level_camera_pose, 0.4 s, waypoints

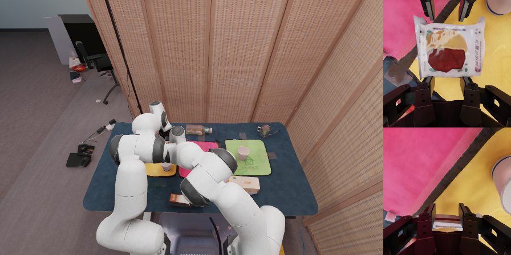R -135 1064 685, -13 96 23, -81 3 -59, 37. L -201 1062 772, 12 98 -16, -80 0 -60, 40. Camera 1133, -2 76 64, 100 2 0
R466766421487596523419503441037 L450766443512598484420500440040

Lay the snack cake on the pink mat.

R485766418483596522419500441037 L468767440512598483420500440039
